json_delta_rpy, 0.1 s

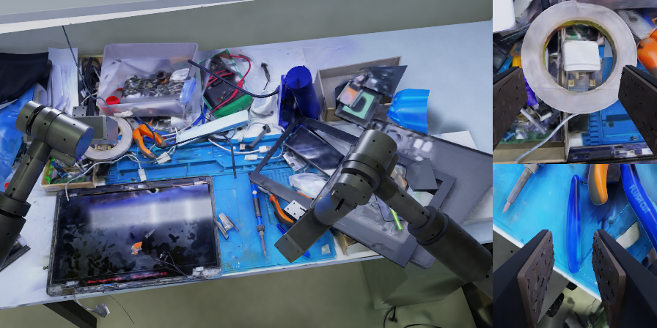R 355 -88 57, 17 12 -98, 59 -81 0, 25. L 627 311 83, 46 -5 -89, -10 -100 0, 65. Camera 39 61 912, 50 -7 -86, -14 -99 0

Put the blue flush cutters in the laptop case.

{"right": {"position": {"x": -0.3, "y": -0.4, "z": -0.7}, "rotation": {"roll": -0.1, "pitch": 0.2, "yaw": 0.3}}}
